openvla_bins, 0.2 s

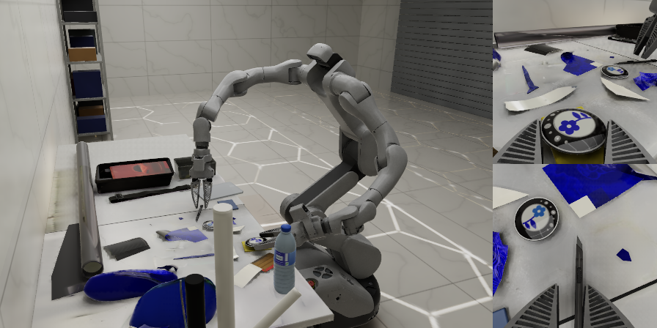R -190 174 1834, -1 100 2, -100 -1 5, 30. L 52 280 1579, -90 27 35, 25 -33 91, 78. Camera 831, 0 -94 -34

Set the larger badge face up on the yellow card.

126 131 128 128 128 128 62 128 129 128 128 128 128 154
